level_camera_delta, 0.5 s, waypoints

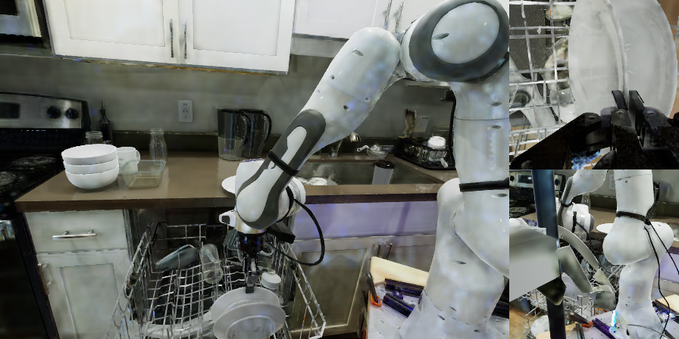R 15 520 524, 2 98 -19, 18 -19 -97, 5. Camera 390, 2 33 94, 100 -6 0

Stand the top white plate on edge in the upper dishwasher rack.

R504504497501500499495
